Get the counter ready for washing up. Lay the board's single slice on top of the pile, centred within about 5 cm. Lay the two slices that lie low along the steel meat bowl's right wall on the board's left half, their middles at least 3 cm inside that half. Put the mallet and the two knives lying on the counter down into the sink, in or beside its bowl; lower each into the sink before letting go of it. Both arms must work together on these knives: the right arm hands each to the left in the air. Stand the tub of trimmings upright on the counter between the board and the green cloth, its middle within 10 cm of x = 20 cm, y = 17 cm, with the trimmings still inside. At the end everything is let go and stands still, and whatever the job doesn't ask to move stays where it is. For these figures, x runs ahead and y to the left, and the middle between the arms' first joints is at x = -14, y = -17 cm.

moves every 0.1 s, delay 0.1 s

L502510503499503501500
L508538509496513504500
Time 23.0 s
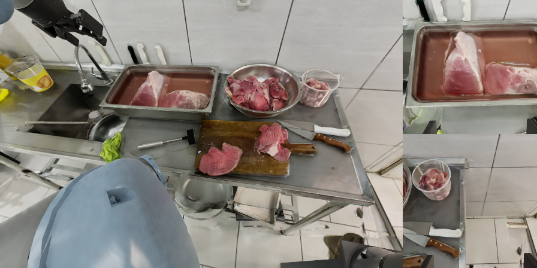C554 R633560333511586549598500479087 L414561380511587548598499480088

L520579515491527509500
L538625515486544514500
L535611512488539512500
L551640500485550515500
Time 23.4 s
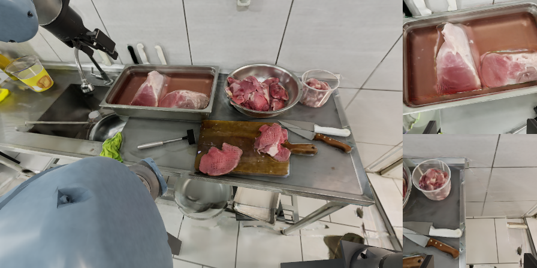C554 R633560333511586549598500479087 L418576383514591540593503462088

L541606496489538511500
L555632479487548514500
L543600480490537511500
L553622461488547513500
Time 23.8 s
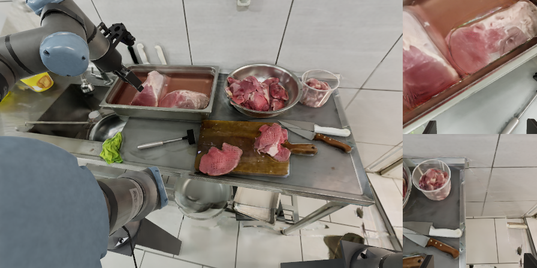C554 R633560333511586549598500479087 L429605383515596525572506431088

L540592466491536510500
L545604450489543511500
L542600441489543511500
L536587443490539510500
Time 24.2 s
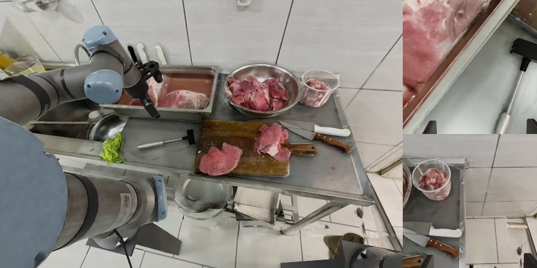C554 R633560333511586549598500479087 L440631374512599511544505410088

L525562456493529507500
L515538471496518504500
L508520484498510502500
L504510492499505501500
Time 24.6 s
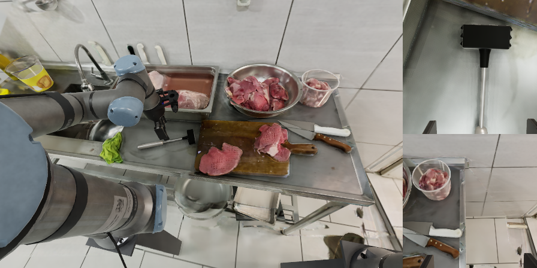C554 R633560333511586549598500479087 L447648363507600502519501402088

L502505496
L501502498
hold
hold
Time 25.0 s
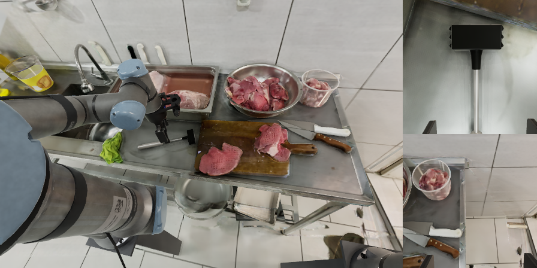C554 R633560333511586549598500479087 L447649362507600501516500401088

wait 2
L501501501500499498492
L503503502501499496492
L507506503501500492476
L510509503502500489476
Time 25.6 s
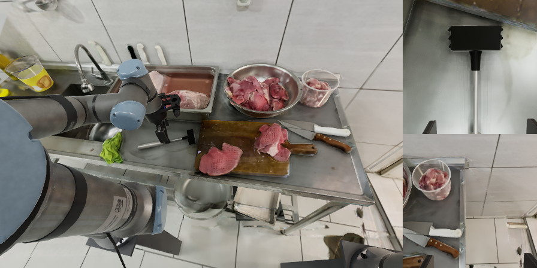C554 R633560333511586549598500479087 L448650362508600501516500401085

L513511504502501487466
L515513504502501485469
L515513504502501484463
L516513504503501484470
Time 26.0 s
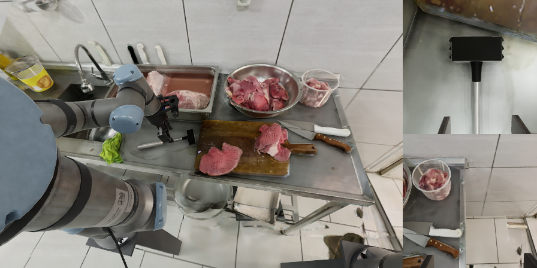C554 R633560333511586549598500479087 L451652362518598503515500401059

L514514504502501486469
L513514504502500487475
L509515503502500491485
L505516502501500494491
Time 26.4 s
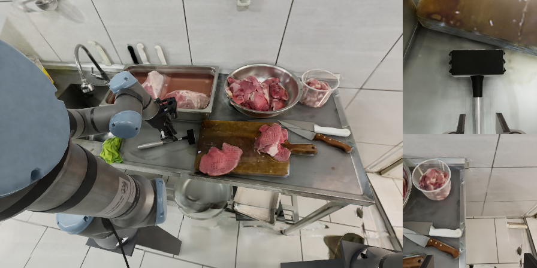C554 R633560333511586549598500479087 L454656363530595504514500401031

L503515501501500497500
L501514501
L500511500
L500509500
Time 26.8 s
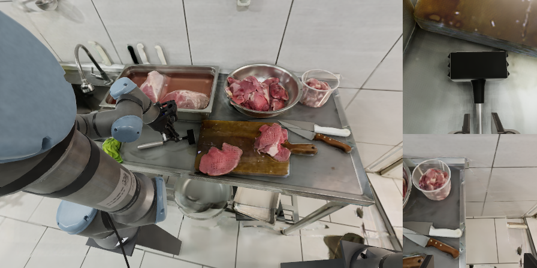C554 R633560333511586549598500479087 L455659364533594505514500401024

L500506500
L500504501
L500502501500500499476
L500501501500500499476
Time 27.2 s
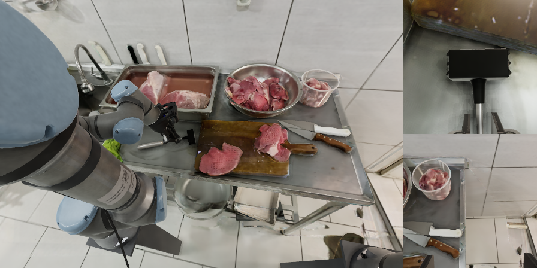C554 R633560333511586549598500479087 L455661364533594505514500401024

L500500500500500499476
hold
L500500500500500500486
L500500500500500500493
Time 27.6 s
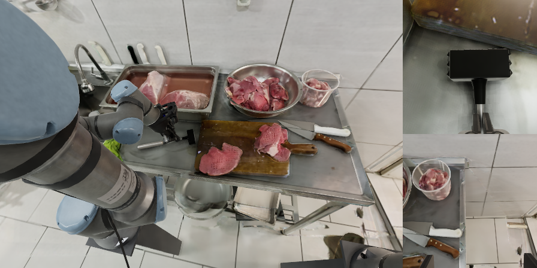C554 R633560333511586549598500479087 L455661364534594505514500401007

L500500500500500500493
L500500500500500500493
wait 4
L500494500
L500488500
L492476501
L484465504
L466456506
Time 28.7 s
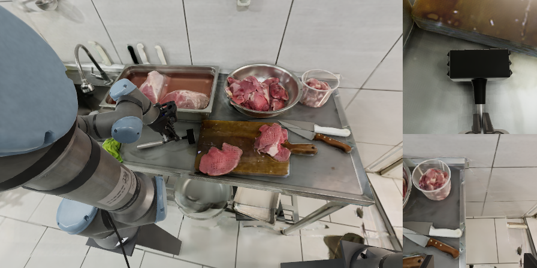C554 R633560333511586549598500479087 L455659363534594504514500401007

L450449508
L438445509
L430443509
L444456507
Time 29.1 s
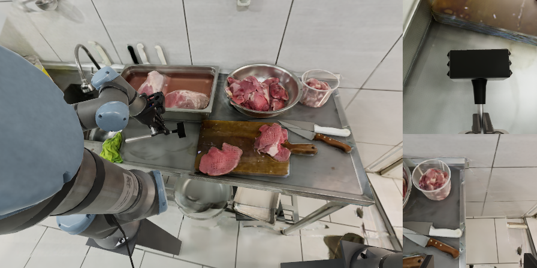C554 R633560333511586549598500479087 L445648365534594505514500401007

L442455507
L440454507
L434450508500501501493
L428446509500501502493
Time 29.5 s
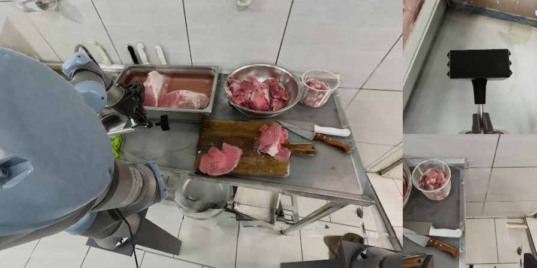C554 R633560333511586549598500479087 L430637367534594505514500401007

L443458507
L441457508500503504493
L438456509501505505493
L432452510501507506493
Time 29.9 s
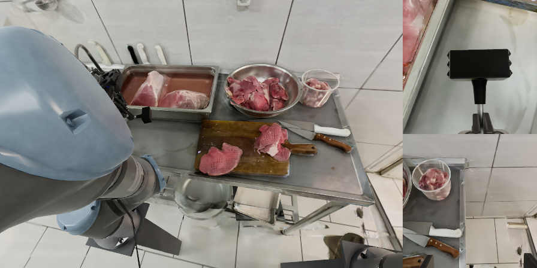C554 R633560333511586549598500479087 L415626369533594504513500401007

L426449511501508507493
L441460509500507506493
L440459509500507506493
L437458509500507506493
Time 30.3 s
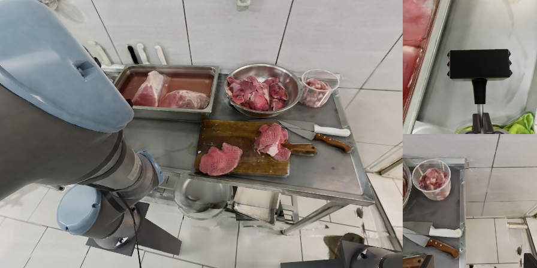C554 R633560333511586549598500479087 L399615372528596503507501400007

L431453511500508507493
L425449512500509507493
L441460509500507506493
L440459509500507506493
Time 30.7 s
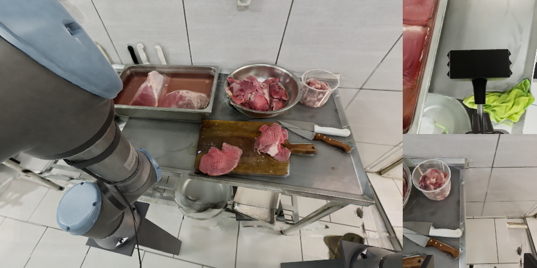C554 R633560333511586549598500479087 L384605374523597501501501400007

L438458509500507506493
L431453510500508507493
L425449511501508508493
L441460509501507506493
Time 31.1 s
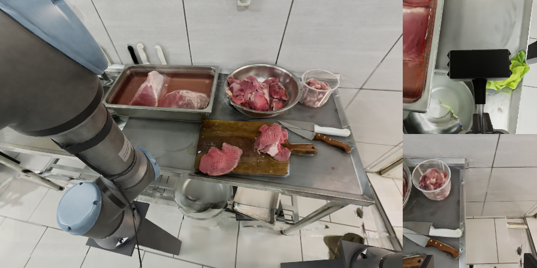C554 R633560333511586549598500479087 L369595376518598500494501400007

L440459509501507506493
L438458510500507506493
L431453511500508507493
L426450512500508508493
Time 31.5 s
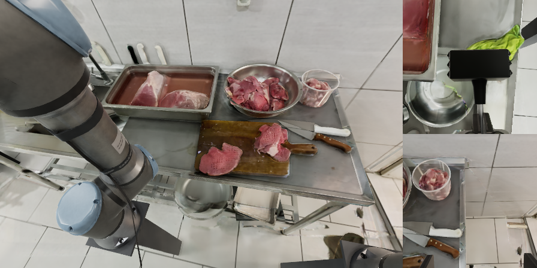C554 R633560333511586549598500479087 L354585379513599499488501401007

L441460509500507506493
L449465507500506505493
L456470506500505504493
L468478505500503503493
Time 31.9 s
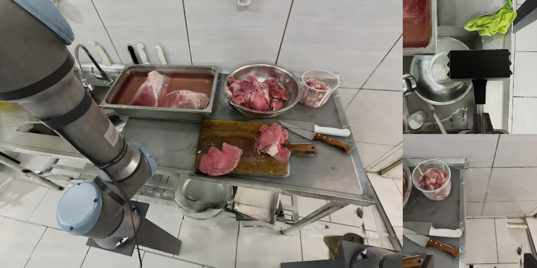C554 R633560333511586549598500479087 L339574381508600499482500402007

L478485503500502502493
L487491502
L493495501
L496497501
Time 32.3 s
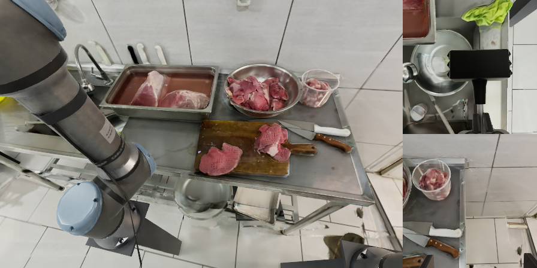C554 R633560333511586549598500479087 L333570382506600499480500402007

L498498500
hold
hold
hold
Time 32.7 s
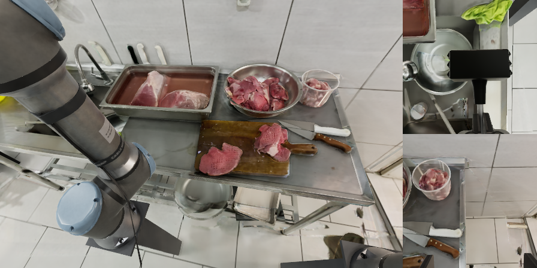C554 R633560333511586549598500479087 L332570382506600499480500402007

hold
L499503502
L494511506
L487524513500500501493
L479540522
L472559531500500503493
L467576538500500503493
L465593544500500504493
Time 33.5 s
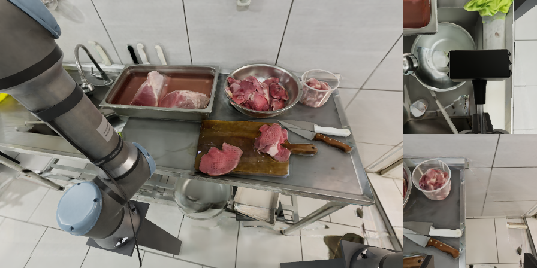C554 R633560333511586549598500479087 L327578387504600499480500402007

L465609547500499504493
L467623548500499504493
L477599537500499503493
L481607535500499503493
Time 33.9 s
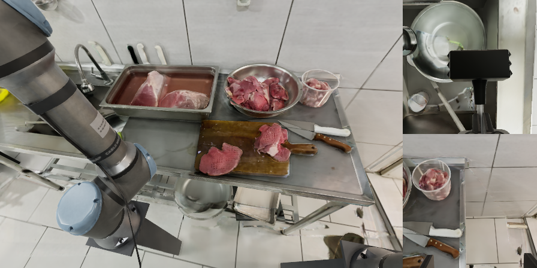C554 R633560333511586549598500479087 L318602398501600499480499402007

L487615533501499504493
L492630533501499504493
L496606525501500503493
L502613522501500503493
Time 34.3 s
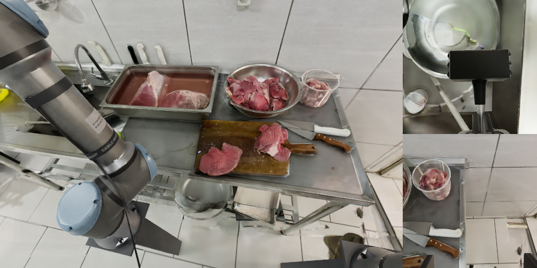C554 R633560333511586549598500479087 L314629406498600499481499402007

L509617517501500504493
L516627513501499504493
L516601509500499503493
L521602504500499503493
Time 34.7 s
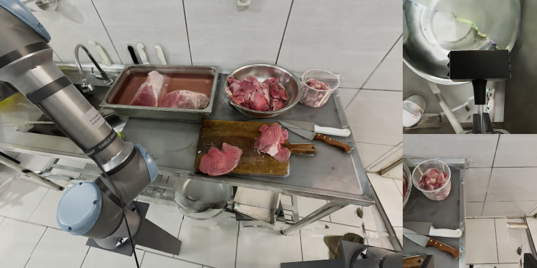C554 R633560333511586549598500479087 L314656411495600500482499402007

L526601500500499503493
L531603495501499504493
L536602491501499504493
L537595487501499504493
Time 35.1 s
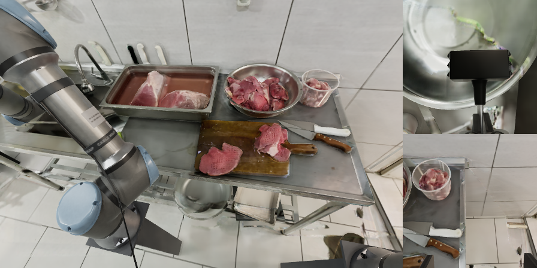C554 R633560333511586549598500479087 L320681411492600501482499402007

L537583485501499503493
L534569485
L529555486501500502493
L522539489
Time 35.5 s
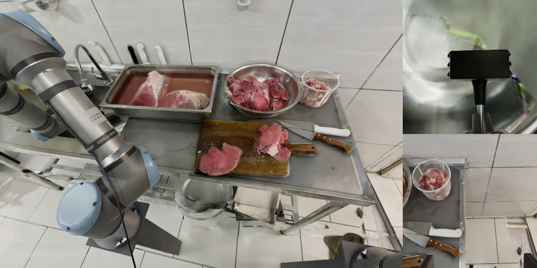C554 R633560333511586549598500479087 L328701408489599501483500401007

L515525493
L510514496
L506508498
L504504498
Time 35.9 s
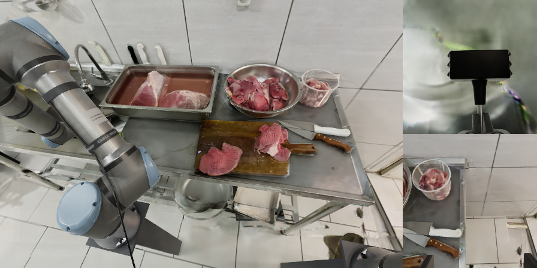C554 R633560333511586549598500479087 L331708406488599502483500401007

L503502499
L502501499
hold
hold
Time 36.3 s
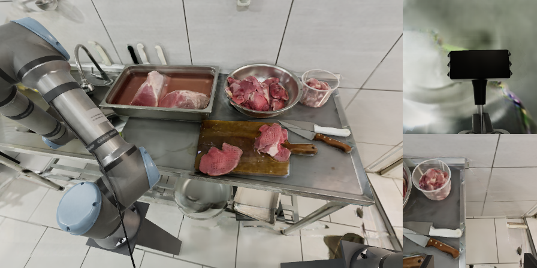C554 R633560333511586549598500479087 L332709406488599502483500401007

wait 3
L500501500
L500502500
L500505500
L500507500
L500509501
L500509501
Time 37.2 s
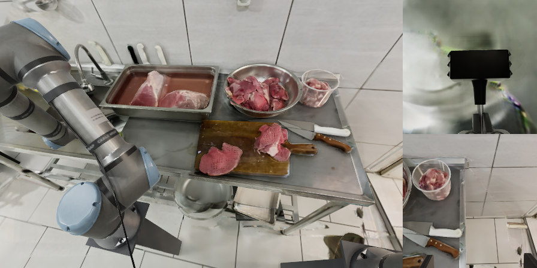C554 R633560333511586549598500479087 L333710406488599502483500401007

L500510501
L500509501
L499507501
L499505501
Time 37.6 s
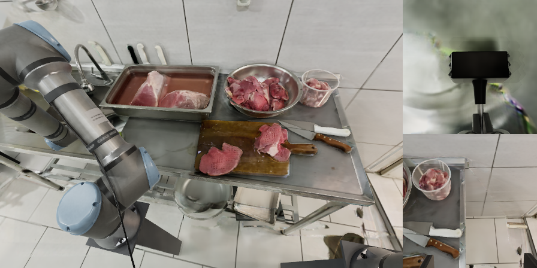C554 R633560333511586549598500479087 L333712406488599502483500401007

L499503501500500500525
L499502501500500500525
L499501501500500500525
L499500501500500500525
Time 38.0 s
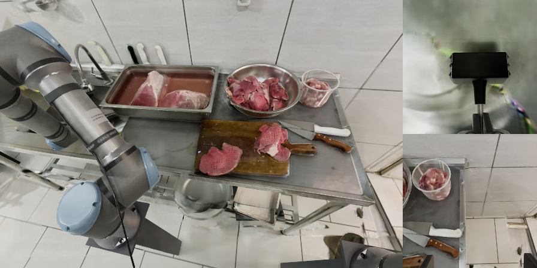C554 R633560333511586549598500479087 L333713406488599502483500401010

L500500500500500500518
hold
hold
hold
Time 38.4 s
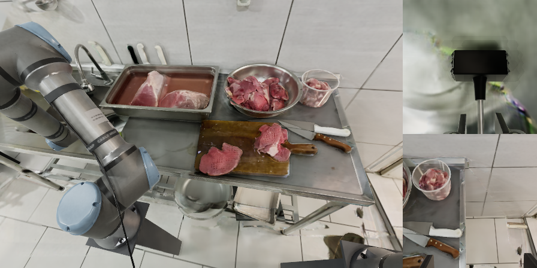C554 R633560333511586549598500479087 L333713406488599502483500401032

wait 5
L498491500
L497483500
L495466499
L493453498
L490439496
L489429494
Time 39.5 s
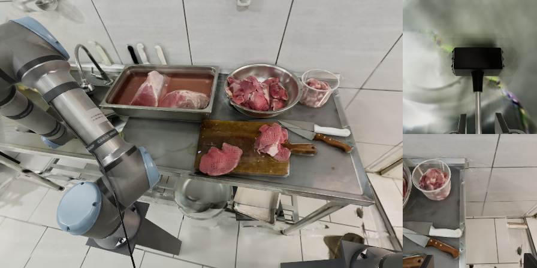C554 R633560333511586549598500479087 L332707406489599502483500401032

L487420492
L487415490
L486411489
L489431491
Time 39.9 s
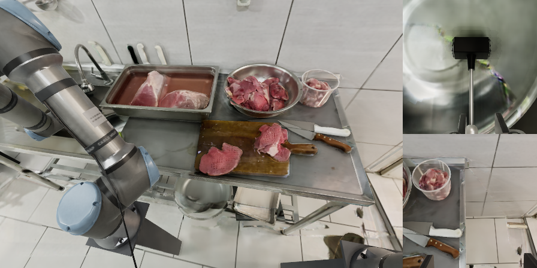C554 R633560333511586549598500479087 L329689404488599502483500401032

L489430491
L493430487
L495423483
L502419475
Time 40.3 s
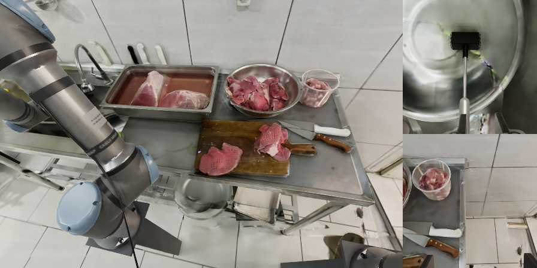C554 R633560333511586549598500479087 L327672401489599501483499401032

L508418469
L513418464
L517419460
L514438469
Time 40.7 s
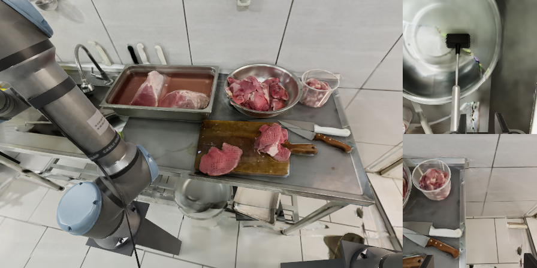C554 R633560333511586549598500479087 L328652395488599502483500401032

L515438468
L515437467
L516431464
L518425461
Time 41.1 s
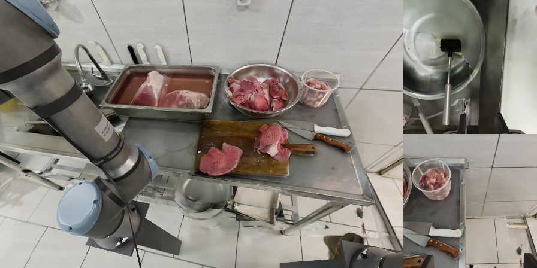C554 R633560333511586549598500479087 L332636387488599502483500401032

L519422459
L519420459
L514438469
L512447473
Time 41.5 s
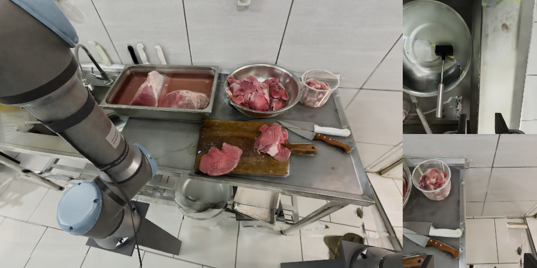C554 R633560333511586549598500479087 L336618377489599501483500401032

L510455477
L507467484
L504477489
L502486494
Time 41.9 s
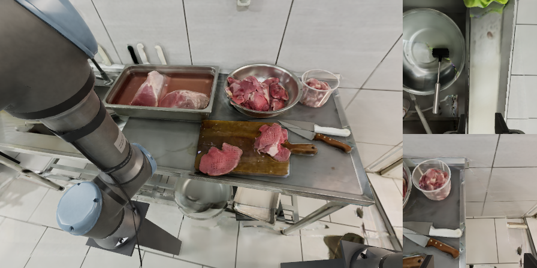C554 R633560333511586549598500479087 L339608372489599502483500401032

L501492497
L500495499
L499497500
L499498500
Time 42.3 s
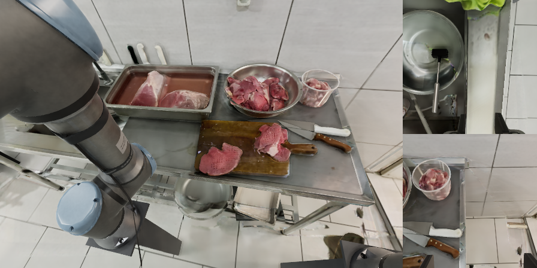C554 R633560333511586549598500479087 L340605370489599502483500401032

hold
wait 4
R494504505499498500500
R478514518497494500500
R452531536494488501500
